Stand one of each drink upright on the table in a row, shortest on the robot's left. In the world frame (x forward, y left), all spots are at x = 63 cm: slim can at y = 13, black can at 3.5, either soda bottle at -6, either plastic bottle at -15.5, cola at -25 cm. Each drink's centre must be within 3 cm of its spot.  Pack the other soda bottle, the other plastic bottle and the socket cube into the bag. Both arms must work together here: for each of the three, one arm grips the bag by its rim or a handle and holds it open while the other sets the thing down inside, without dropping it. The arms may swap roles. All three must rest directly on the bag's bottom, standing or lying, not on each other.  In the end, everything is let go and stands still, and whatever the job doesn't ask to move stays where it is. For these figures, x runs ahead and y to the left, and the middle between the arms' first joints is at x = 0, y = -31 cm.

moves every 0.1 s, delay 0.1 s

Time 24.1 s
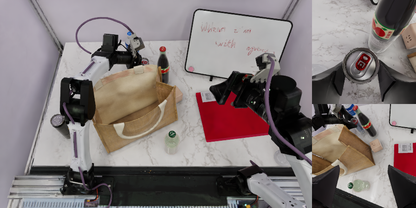C561 R546648350460533586587545523085 L481711424585543529533499406053

L499501501500499501460
L499497501
L499492501
L499485501
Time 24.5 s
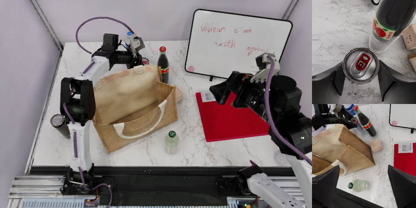C561 R546648350460533586587545523085 L481711424585543530534499406053

L498476500
L498473499
L500470498501502498490
L502471499503503497490
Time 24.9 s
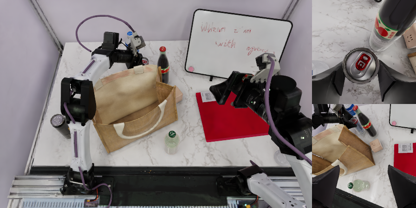C561 R546648350460533586587545523085 L481711424583548530536497407053

L502473500504503496490
L502476500505503496490
L502478500505503496490
L503477500506503496490
